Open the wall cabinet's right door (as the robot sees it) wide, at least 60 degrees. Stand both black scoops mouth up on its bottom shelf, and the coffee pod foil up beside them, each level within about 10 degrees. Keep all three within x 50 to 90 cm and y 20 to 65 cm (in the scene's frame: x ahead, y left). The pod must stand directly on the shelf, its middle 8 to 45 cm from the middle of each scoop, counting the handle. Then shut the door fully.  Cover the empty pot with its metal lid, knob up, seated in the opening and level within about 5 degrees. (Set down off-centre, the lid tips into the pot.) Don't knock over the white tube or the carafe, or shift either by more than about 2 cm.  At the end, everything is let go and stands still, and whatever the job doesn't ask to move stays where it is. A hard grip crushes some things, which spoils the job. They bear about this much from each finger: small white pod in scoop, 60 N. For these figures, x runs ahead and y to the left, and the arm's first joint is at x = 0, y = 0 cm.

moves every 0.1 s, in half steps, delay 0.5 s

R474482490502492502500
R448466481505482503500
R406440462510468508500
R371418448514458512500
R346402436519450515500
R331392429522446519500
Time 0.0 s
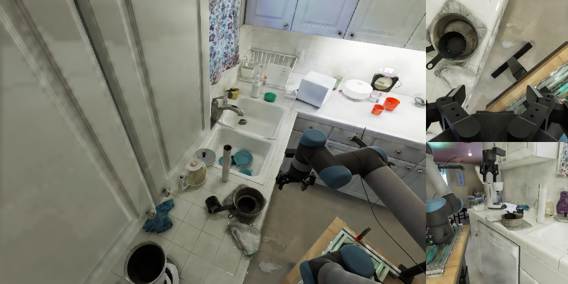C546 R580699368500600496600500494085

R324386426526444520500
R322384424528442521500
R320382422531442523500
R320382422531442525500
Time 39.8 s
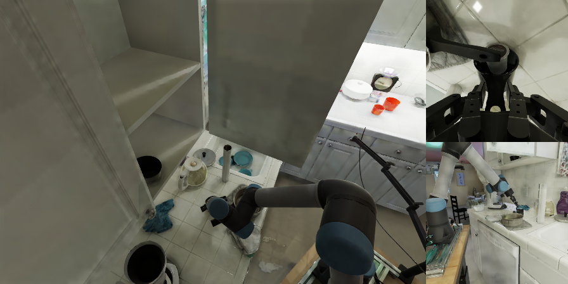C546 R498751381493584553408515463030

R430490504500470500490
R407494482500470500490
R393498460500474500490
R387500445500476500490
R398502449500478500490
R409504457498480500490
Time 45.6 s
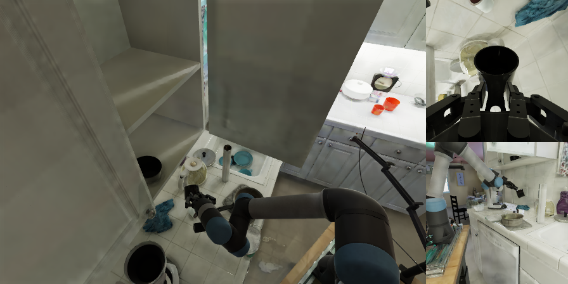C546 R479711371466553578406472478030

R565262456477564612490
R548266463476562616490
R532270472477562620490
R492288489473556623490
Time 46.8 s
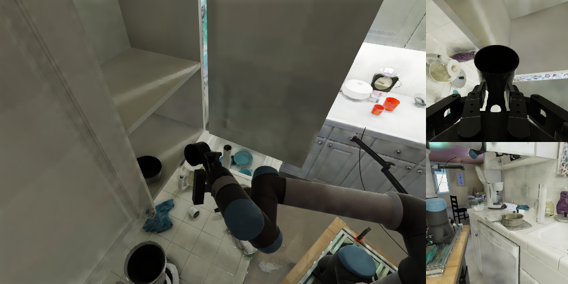C546 R491636360470538587517412545030

R343530579419530579490
R381526572434524561490
R408520567447518544490
R446526548472510523490
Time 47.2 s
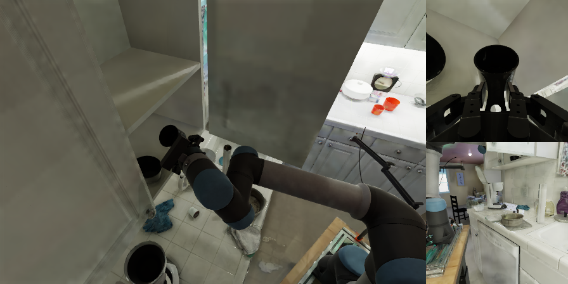C546 R469629368463544582563447557030

R475534531493502505490
R493528518
R499520508506498497490
R503512506
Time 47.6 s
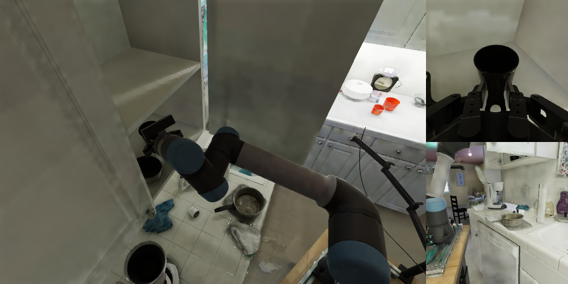C546 R450632377455554571580488559030

R503502504
R504498501
R504498501
R504498501
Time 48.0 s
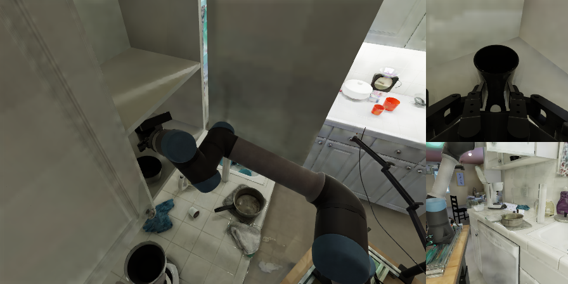C546 R444636382453558567582501557030

R504498501
R504496501500500500540
R504496499500500500540
R514476487500500500540
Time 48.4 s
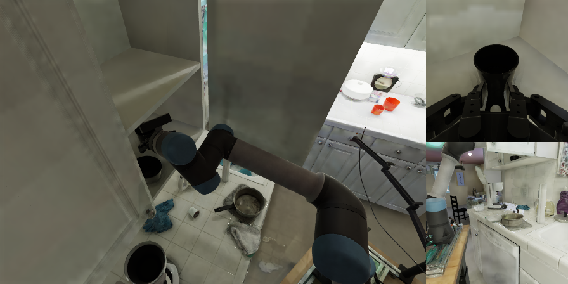C546 R444638383453557567582500557030

R522458476500500500540
R536436453500500498538
R547418435502498498522
R567444429492520524507
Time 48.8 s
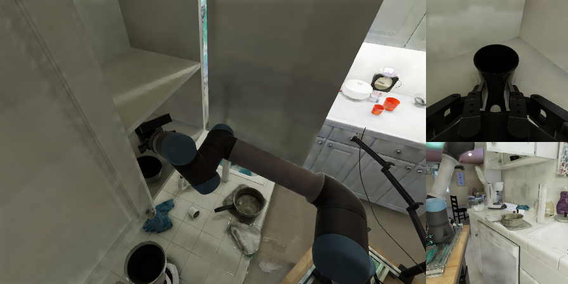C546 R444638383453557567582500557030

R581474429483542552500
R598516436469560575500
R610548442457570591500
R615564447451570592500
